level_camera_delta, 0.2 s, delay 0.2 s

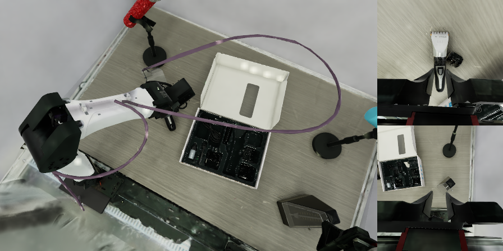R 318 487 -106, 35 65 68, 89 0 -46, 39. L -93 724 263, -17 86 48, 93 -1 36, 33. Camera 770, -1 97 26, 100 1 0

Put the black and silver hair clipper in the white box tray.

R500500500500500500501 L504464489497504502467
